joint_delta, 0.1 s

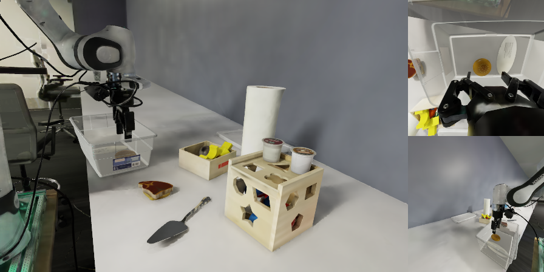R joints 16 -18 18 -155 8 137 20, 326 215 71, -2 1 -100, -15 99 1, 86. Camera 209 -628 359, 42 85 -31, 90 -43 5

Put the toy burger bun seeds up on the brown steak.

R495521508487487536512501
